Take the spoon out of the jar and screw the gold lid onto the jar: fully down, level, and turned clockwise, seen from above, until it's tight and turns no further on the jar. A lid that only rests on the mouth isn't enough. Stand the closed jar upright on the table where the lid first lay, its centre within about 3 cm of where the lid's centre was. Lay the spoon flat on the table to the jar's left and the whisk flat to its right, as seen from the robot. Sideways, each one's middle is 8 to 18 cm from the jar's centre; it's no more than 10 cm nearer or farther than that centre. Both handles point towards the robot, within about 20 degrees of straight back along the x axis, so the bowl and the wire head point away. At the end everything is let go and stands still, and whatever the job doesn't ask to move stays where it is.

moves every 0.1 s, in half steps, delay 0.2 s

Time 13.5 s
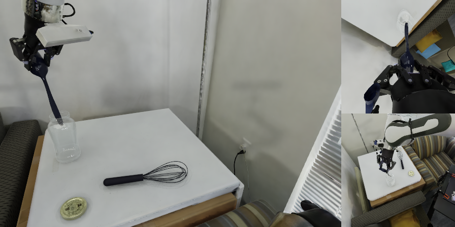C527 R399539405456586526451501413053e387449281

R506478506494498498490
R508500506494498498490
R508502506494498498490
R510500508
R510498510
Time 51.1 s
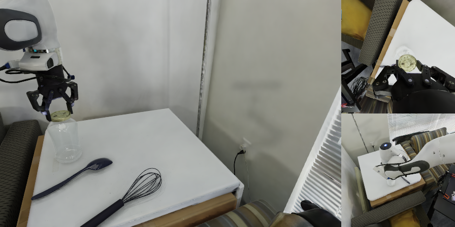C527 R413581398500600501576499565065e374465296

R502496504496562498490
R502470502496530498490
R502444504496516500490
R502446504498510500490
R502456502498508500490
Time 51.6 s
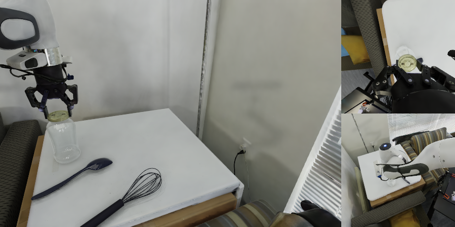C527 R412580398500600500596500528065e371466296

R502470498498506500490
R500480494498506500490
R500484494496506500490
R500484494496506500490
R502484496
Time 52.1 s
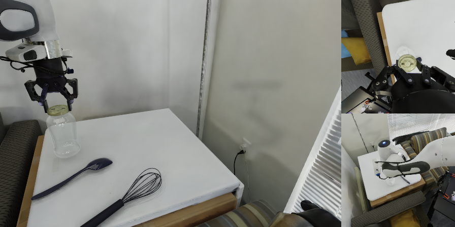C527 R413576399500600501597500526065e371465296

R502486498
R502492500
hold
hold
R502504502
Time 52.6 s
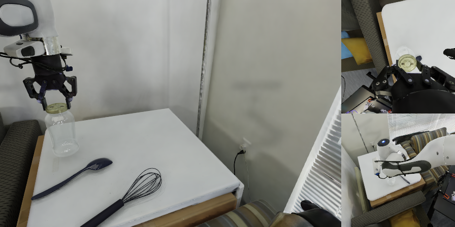C527 R412574398500600499597500524065e371464295

R502504502
R502504502
R500504502
R500504502
R498504502
R498502504
R500502504
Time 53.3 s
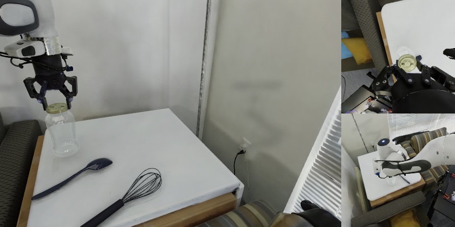C527 R413574398500600499597500524065e371464295

hold
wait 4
R512496478500482498490
R527488456500466500490
R535482434502454500490
R539474418502448502490
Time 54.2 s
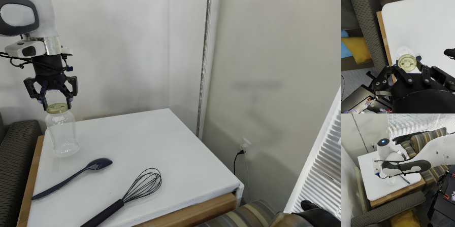C527 R414574397501600498595499530065e372463294

R535468406504446504490
R527466402504444506490
R519470398504442506490
R513476396504442506490
R507484392504442506490
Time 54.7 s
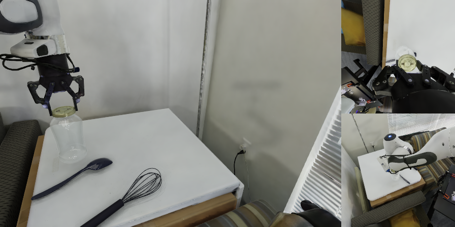C527 R424571385502600498581500559065e375456289

R505490390504442504490
R505496388504440504490
R505500388504440504490
R509502390506440506490
R515504394506442506490
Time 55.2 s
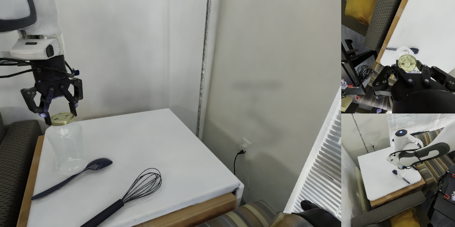C527 R430570369503600497555501583065e380447279

R523508400506442506490
R529512406504442504490
R533514414504444504490
R529514424504448504490
R523512436504456502490
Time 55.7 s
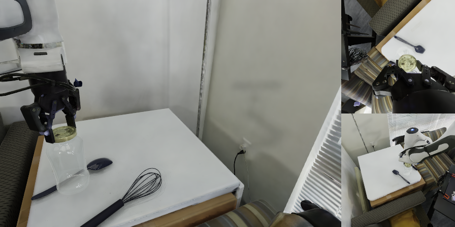C527 R437572356501600498526502596065e384442272

R511518452506468502490
R498522466506478502490
R490526474504484502490
R486526478504488502490
R488524482504492502490
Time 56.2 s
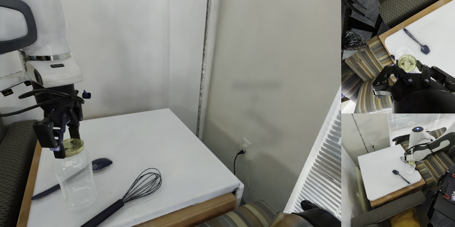C527 R443576347501600498504502600065e388441270

R490524486504494502490
R492526488504496502490
R492530490
R492530490
R492526490
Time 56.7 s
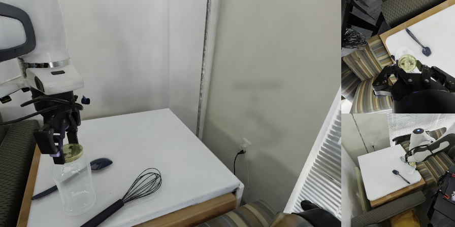C527 R443579346501600498501502600065e388442271

R492518490
R492512492
R492510492
R492508492
R492508492
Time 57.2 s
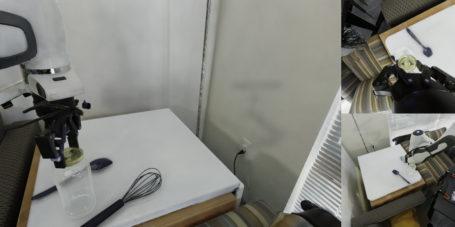C527 R443581346501600498500502600065e388442272

R492508490
R494506492
R494502494
R494502494
R494502494
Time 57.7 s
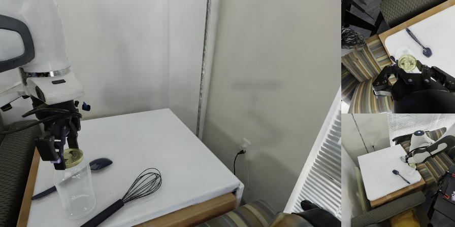C527 R443582346500600500500500600065e388442272

R494502494
R494502496
R494502496
R494502496
R496502498
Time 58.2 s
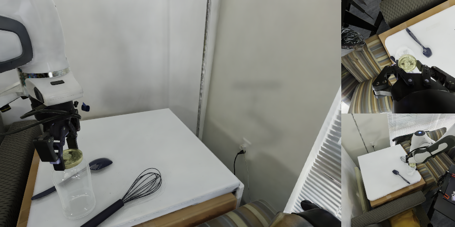C527 R443582345500600500500500600065e388442272

R496502498
R496502498
hold
R498506498500516500490
R498510498500532500490
R498510500500570500490
R500508500498602500490
R502508500498624498490
R504508502496634498490
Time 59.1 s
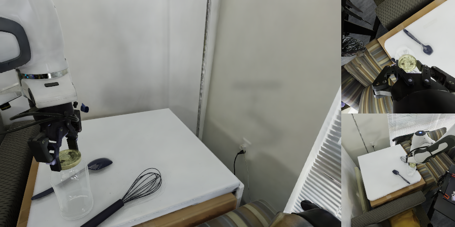C527 R442582345499600501519499598065e388442272

R508508502496596498490
R512508502496558498490
R514508502496530498490
R516508500496516498490
R516508500496510498490
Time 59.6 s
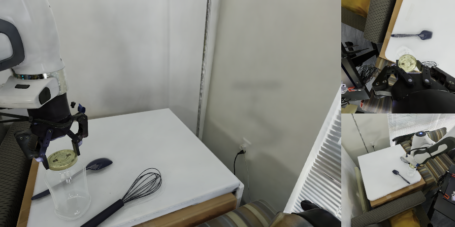C527 R440582345499600501571500570065e385442272

R516508502496506498490
R514508502
R512508502
R512508500
R510508500
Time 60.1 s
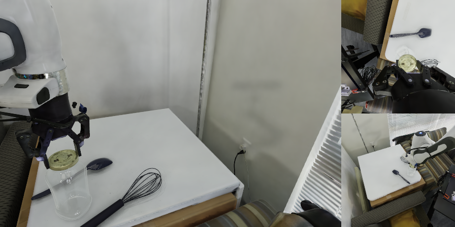C527 R441582345499600501575500567065e385442273

R508508500
R508508500
R506508498
R506508498
R508502498498514498490
R510496498498528498490
R510496498498538498490
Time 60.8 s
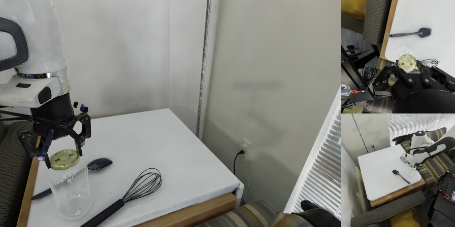C527 R441582345499600500576500565065e384443274

R506498500500542498490
R502498502500544500522
R500496502500546500522
R498496504500546500522
R498494506502546500515
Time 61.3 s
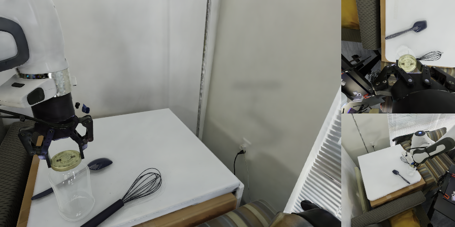C527 R443582344500600499590500543072e383443274

R498490510502532500506
R498488510502518500500
R498452510504508502500
R496414510
R490382504
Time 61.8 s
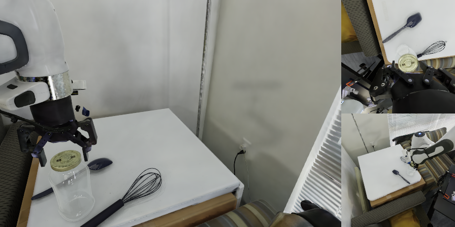C527 R443583343501600498597499524087e382443275

R480360494
R476386492506498504500
R476422492506498506500
R478458490506496506500
R484480490504496504500
